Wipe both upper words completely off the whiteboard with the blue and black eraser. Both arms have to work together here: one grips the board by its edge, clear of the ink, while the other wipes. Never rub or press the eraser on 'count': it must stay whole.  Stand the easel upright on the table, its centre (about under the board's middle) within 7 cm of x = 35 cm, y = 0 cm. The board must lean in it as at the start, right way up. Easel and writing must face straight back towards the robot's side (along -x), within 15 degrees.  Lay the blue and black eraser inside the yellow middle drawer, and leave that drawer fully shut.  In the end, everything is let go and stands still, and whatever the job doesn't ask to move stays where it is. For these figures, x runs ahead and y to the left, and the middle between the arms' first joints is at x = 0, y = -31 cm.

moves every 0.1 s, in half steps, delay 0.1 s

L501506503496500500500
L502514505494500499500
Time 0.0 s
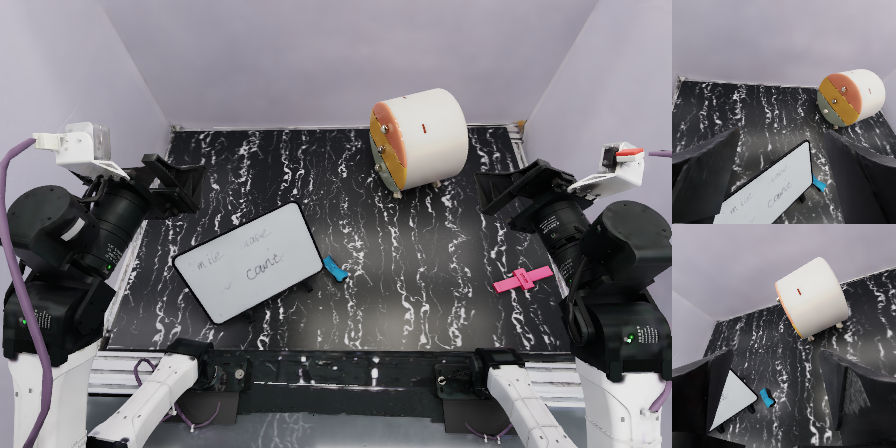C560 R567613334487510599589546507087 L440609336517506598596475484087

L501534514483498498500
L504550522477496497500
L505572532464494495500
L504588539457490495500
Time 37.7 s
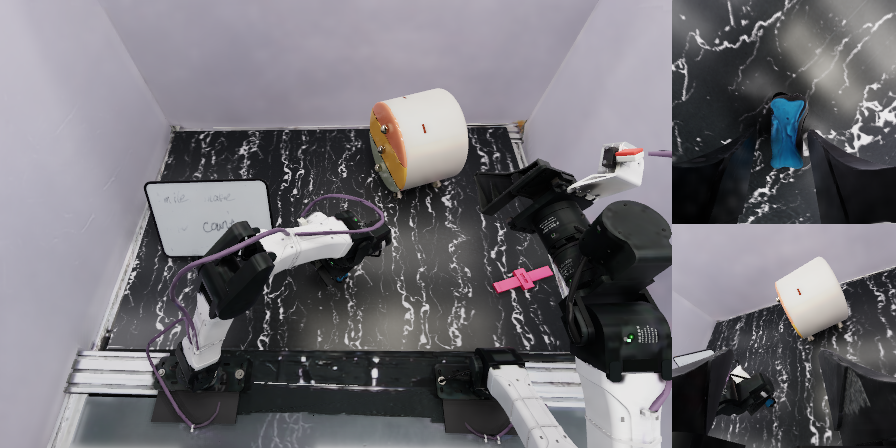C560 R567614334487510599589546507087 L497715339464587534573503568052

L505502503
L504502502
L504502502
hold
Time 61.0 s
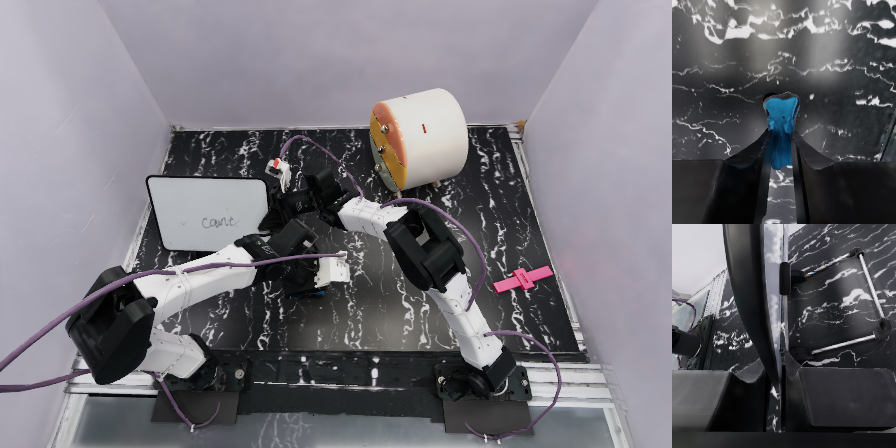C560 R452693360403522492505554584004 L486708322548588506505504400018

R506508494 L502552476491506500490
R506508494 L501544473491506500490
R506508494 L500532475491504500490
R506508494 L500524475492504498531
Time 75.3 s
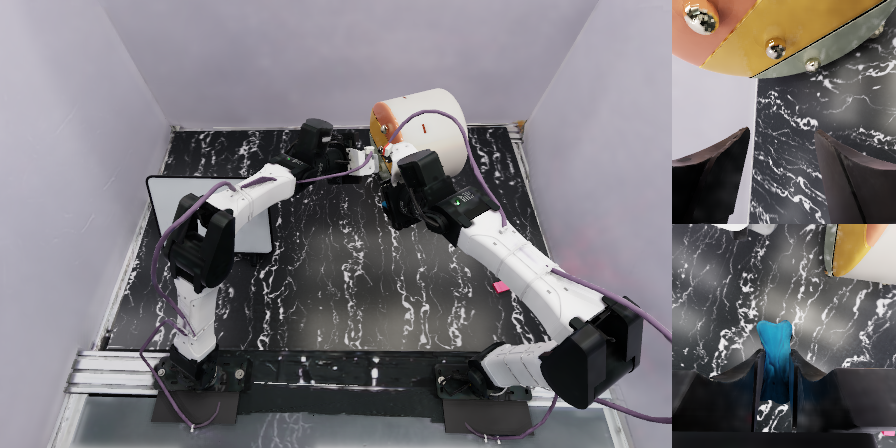C560 R532670355473572564591498541021 L512682403568547556510570429067

R496436520523504512490 L545490535517492486500
R493440521523504512490 L542492532517492486500
R491454520518504512490 L539498525513492489500
R491474518511502508490 L533502520512492490500
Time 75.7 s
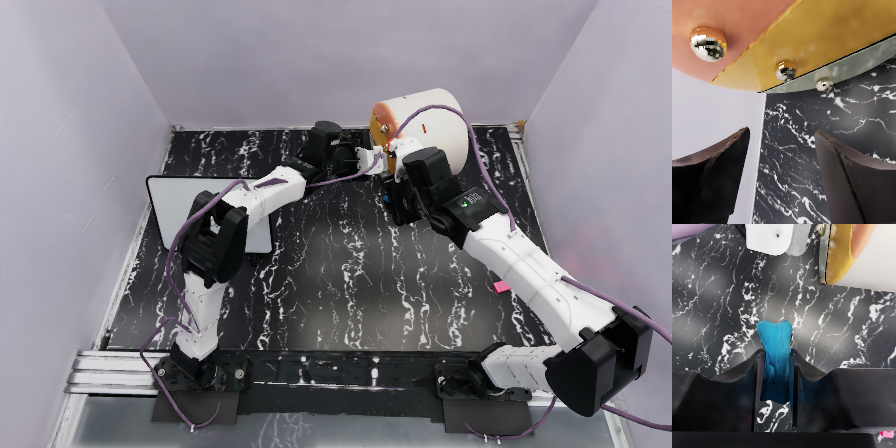C560 R532664356471566569592498540021 L518682406569541559514573433067

R494492511505500503490 L529500518509492491500
R497502505 L526498519509494491500
R498504504 L526496519509494491500
R499506502 L527498517509494491500
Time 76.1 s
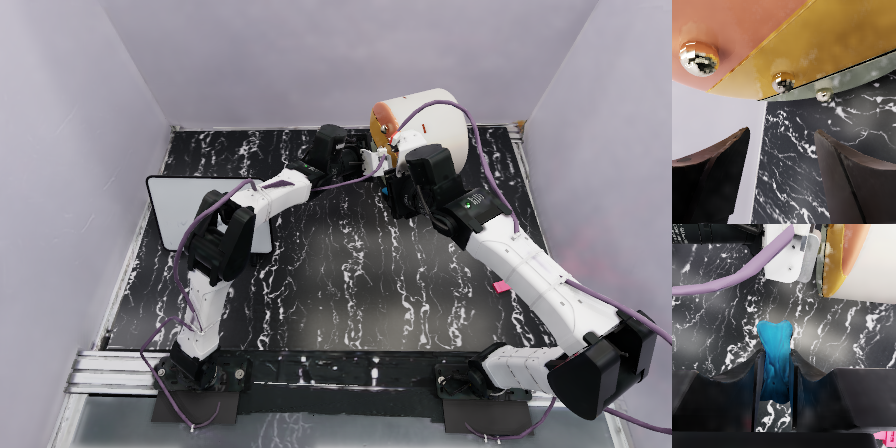C560 R532661358470562572592499539021 L521684407570538561516574435067

R500508500 L525500513508494493500
R500508500 L519500510506494494500
R500508500 L515496510506494494500
R500506500 L512494511505492496500
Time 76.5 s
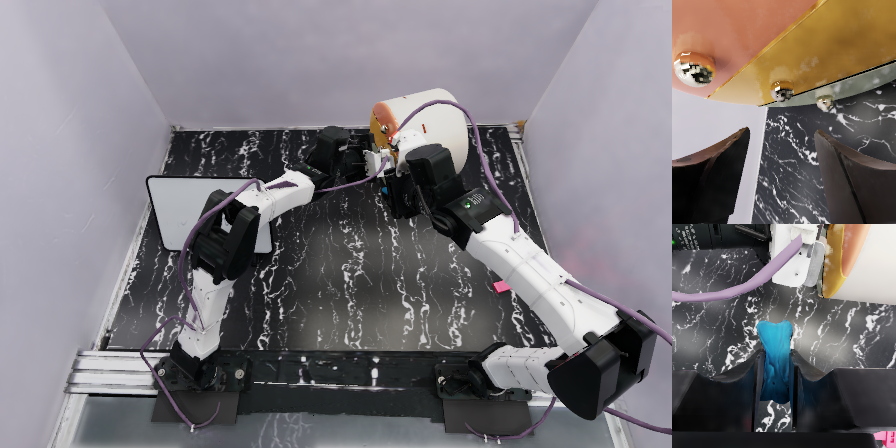C560 R532661358470562572592499539021 L523685408571536561516575436067

R500506500 L510494510505492496500
R500506500 L510496510505492496500
L510500507502494496500
L506502506
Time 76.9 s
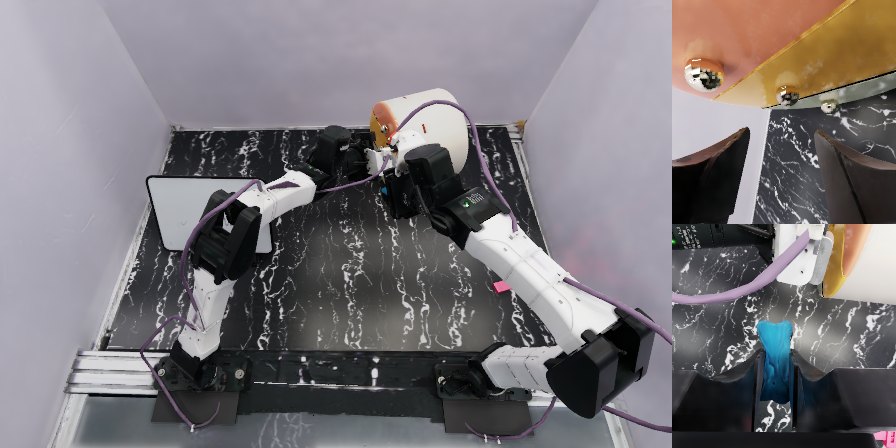C560 R531662358470563572592499539021 L524684409570534562519576438067

hold
L499496502
L497494501
hold
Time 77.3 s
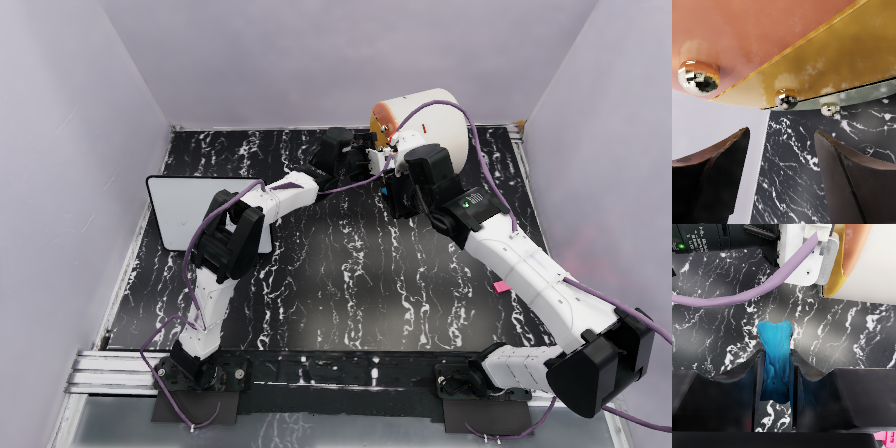C560 R531662358470563572592499539021 L524684409569534564520576438067

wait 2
L508500502
L517506507
L527510510
L531522510
L531532505
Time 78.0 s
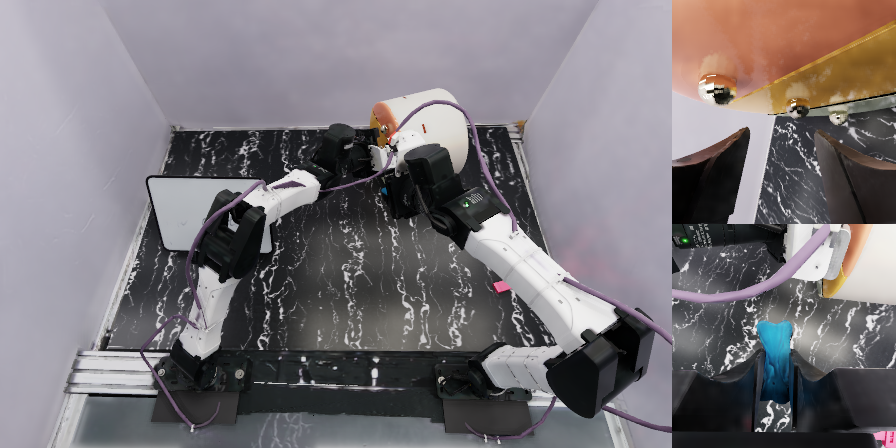C560 R531662358470563572592499539021 L527682411570531564522577440067

L523534503495500504500
L518530501495500504500
L513526500493500505500
L515522501493500505500
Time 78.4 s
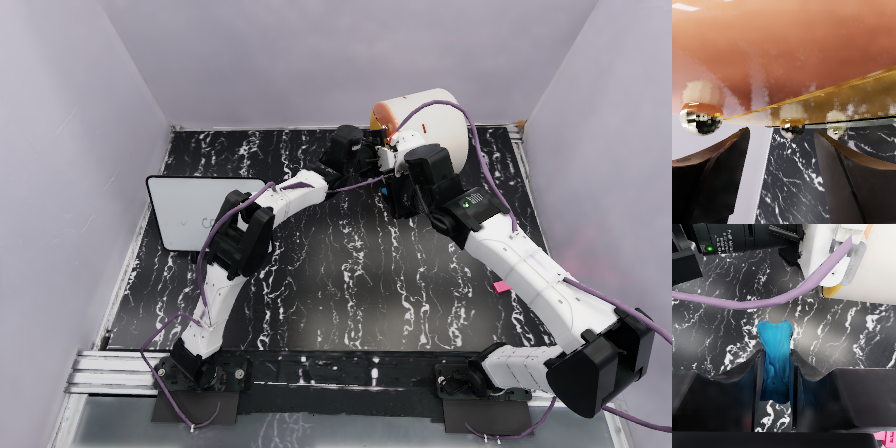C560 R531662358470563572592499539021 L531684413571530564522577441067

L515522501493500505500
L514528496493500505500
L510532494492500507500
L509530491493502505500
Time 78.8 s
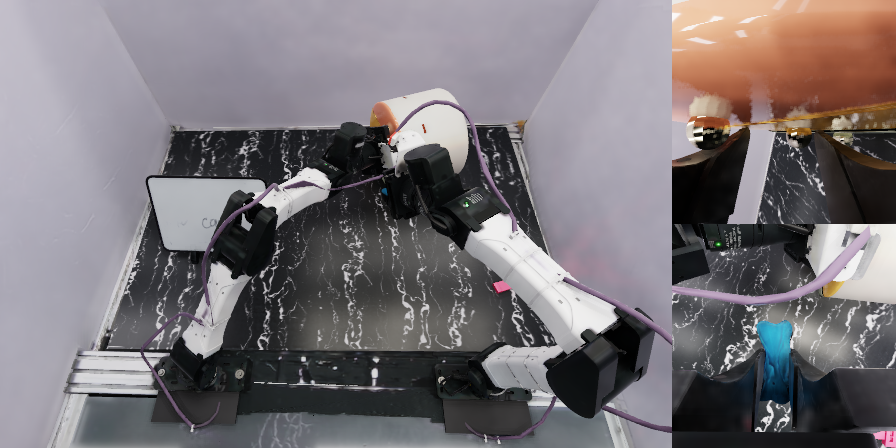C560 R532662358470563572592499539021 L532683414570529566522578441067

L510526490493502505500
L509524487493504505500
L509524487494504503500
L509524487494504503500
